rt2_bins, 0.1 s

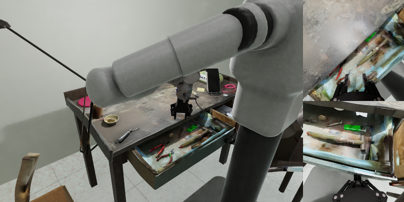R 152 -115 -82, 70 17 -69, 24 -97 0, 0. L 274 90 76, 25 -22 -94, -66 -75 0, 36. Camera -220 626 542, 70 -54 -48, -61 -79 0

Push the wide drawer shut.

0 141 127 128 128 128 128 255 128 128 128 128 128 128 117
